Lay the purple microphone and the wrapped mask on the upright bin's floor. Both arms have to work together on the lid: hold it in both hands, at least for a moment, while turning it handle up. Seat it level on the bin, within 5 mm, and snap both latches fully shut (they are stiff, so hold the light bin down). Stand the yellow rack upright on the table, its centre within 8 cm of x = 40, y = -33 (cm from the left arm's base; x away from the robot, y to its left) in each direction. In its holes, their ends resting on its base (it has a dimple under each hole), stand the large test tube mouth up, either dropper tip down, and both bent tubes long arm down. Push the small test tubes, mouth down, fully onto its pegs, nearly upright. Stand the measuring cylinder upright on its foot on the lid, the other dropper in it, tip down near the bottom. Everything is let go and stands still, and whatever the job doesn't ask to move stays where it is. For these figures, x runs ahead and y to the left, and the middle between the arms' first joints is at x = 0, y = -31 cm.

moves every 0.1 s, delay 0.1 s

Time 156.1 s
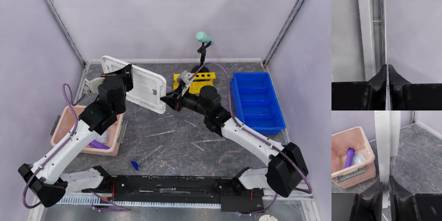C560 R489669363411502546546514588010 L461642380488512599506401512002

R500498499512500495491 L493496489512499495500
R500497499512500494491 L493495489513499495500
R500497500512500495491 L493495489513499495500
R500497499512500495491 L494495490513499495500
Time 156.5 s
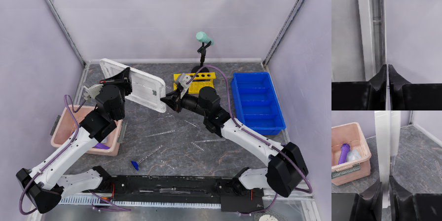C560 R489670363411503545545504589010 L459643378488504599501400504002

R501497499509500496491 L495495492510499496500
R501496499507501497491 L496494493508500497500
R500496498505501498491 L497494495506500498514
R500497498504501498491 L497495496505500498507
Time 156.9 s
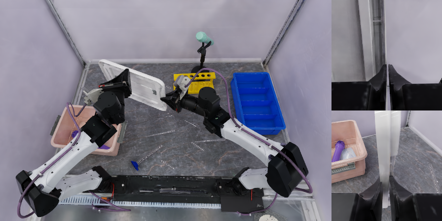C560 R489670364411502545545496589010 L458643376488497599498400497002

R500497498 L497496496504500499506
R500497497 L498500497
R500498497 L498499497
R500498497 L498499498
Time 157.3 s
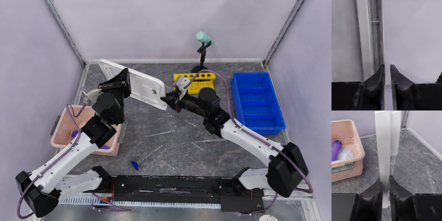C560 R489669364411502546546493589010 L458642376488495599497400495007

R501499498
L500501500500500500510
L501502500500500500510
L501502500499500500507
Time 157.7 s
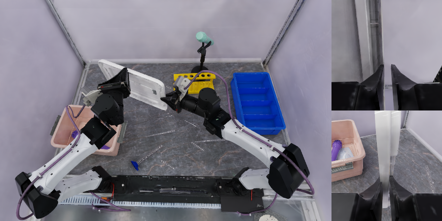C560 R489669363411502546546492589010 L457641375488493599496400492013

L501504501
L501503500
L501503501
L501503501499500501508
L501503500499500501508
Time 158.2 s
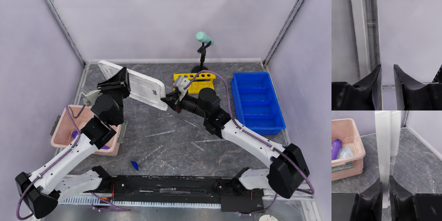C560 R489669363411503546546492589010 L457641375487493599496400492018

L501503500499500501506
R499496501 L501503501
R499496501 L501503501
R499496501 L502503500
R499496501 L502502500
R499496501 L502503499
R499496501 L503503491
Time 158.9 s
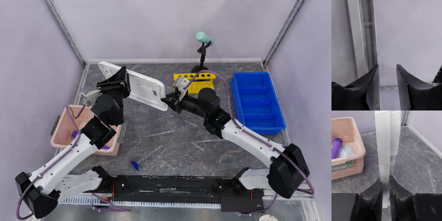C560 R489670363411504546546493589010 L457641375487493599496400492025

R499496501 L504504483
R499497501 L503504473498501502500
R499497501 L500505467498500504500
R499497501 L493505474495498511500
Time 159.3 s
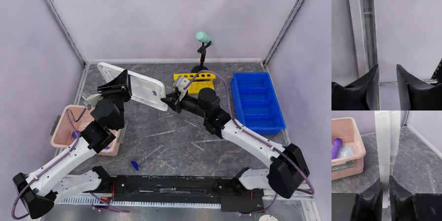C560 R489670363411504546545493589010 L459640369489492599494401491025

R499497501 L487510483492497520500
R499497501 L484515494489496528500
R499497501 L484511497489497531500
R500497501503500501491 L483507498488498532500
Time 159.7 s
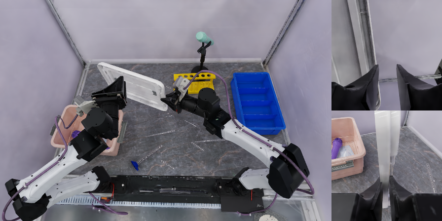C560 R489670363411504546545493589010 L456639362490493599505400494025

R500496500506500500491 L481506498488499532500
R500496500513499498491 L481506496487501531500
R500497500520499496491 L481509496487502531500
R500500499525499494491 L482510495486503531500
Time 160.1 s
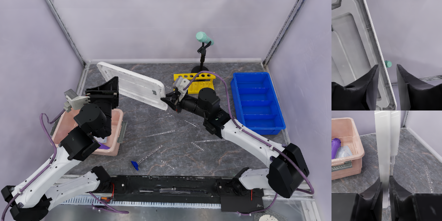C560 R489669363411502546545488588010 L450638361488498599529404502025

R500504498527499492491 L483511494485504531500
R500505498529500492491 L484512494484505531500
R501503499530500492491 L483513493484505531500
R501501499531500492491 L483515494483506531500
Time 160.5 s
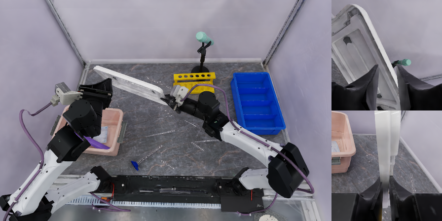C560 R489669363410498544542465584010 L444638359489505599551415510025

R502500499532500492491 L484517494482506530500
R501501499532500492491 L483517494481507530500
R501503498531500492491 L483518493481508529500
R500503498531499491491 L481519491481509528500
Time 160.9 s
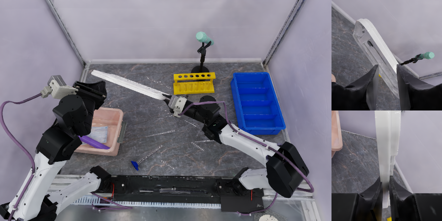C560 R489669364410493543539440570010 L438639358490514598571431517025

R500503497531499491491 L480519489480511527500
R499502496532498491491 L480519488480512526500
R500502495532498491491 L481519489480514526500
R500503495531498491491 L483521488480516525500
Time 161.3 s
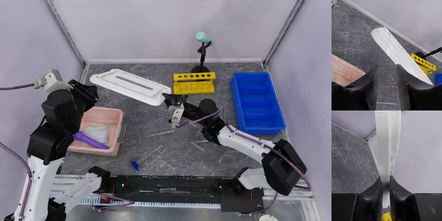C560 R489670364409489540532420551010 L429641355489526596585452523025

R500503495531499491491 L483522488480518523500
R501503496531499491491 L483522487481520521500
R502505496531499491491 L483521487482521520500
R501506496530499491491 L484523486484524518500
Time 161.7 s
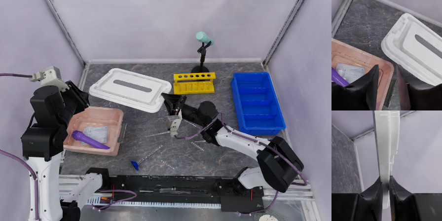C560 R488669364407486535524407528009 L420647352490540591594475521025

R500507495529499491492 L484524486486527517500
R490507492525498493492 L484526487490528515500
R481507488521497495492 L487527488493530513500
R470511483514496497492 L496524493496528509500
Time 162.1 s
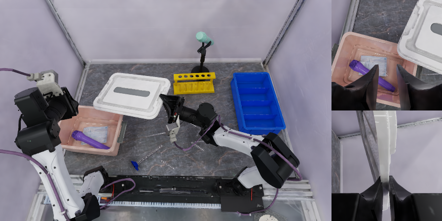C560 R486671362406486530516401504009 L410653347493550586599494512025

R462511478508495498492 L502522496497524505500
R466504480505496500492 L507516500499520503500
R467497485505498502492 L508510501499514501500
R467493488505499504492 L506507501499509499500
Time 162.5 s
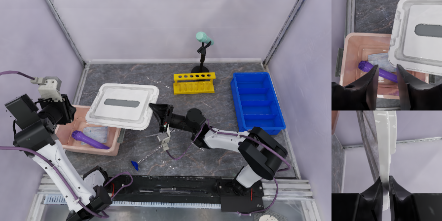C560 R475678355403489521511401500009 L408658345504552585600502494025

R470494491504500504492 L505506501499506498500
R468499488503499503492 L504506501499504497500
R467502487502499502492 L503506501498503497500
R475498492502500503492 L502506501498502496500
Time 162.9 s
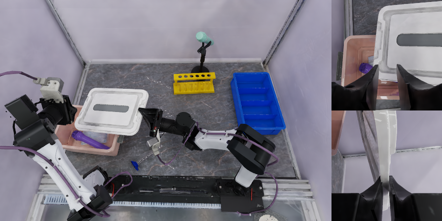C560 R464679351402488517512401499009 L409658346507552585599504489025

R474500491502500503492 L501505500498501497500
R477500492502500503492 L501503500
R478498494503500503492
R480498493503500503492
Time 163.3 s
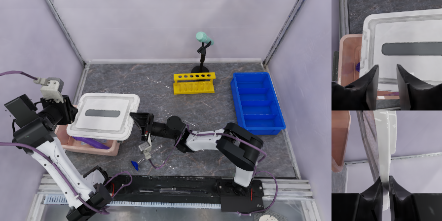C560 R455682347402488514512401500009 L409659346510553584599501488025

R484497494503500503492
R487495495502501503492
R489495496502501503492
R490494496502501503492
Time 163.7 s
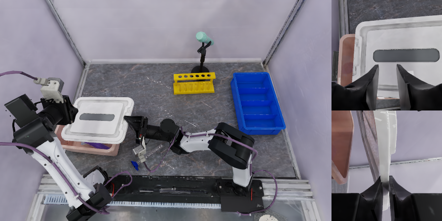C560 R449685345401488512512401499009 L409660346510553584599501488025

R492494497502500503492
R492494498502500503492
R492494498502500502492
R492494497502500502492
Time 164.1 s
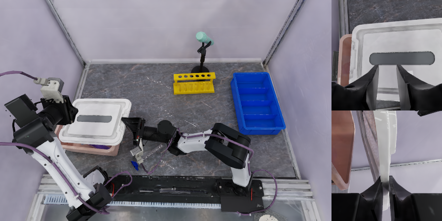C560 R447686344401488512512401499009 L409660346510553584599501488025

R494493497502500502492
R497494498
R498495500
R499495501
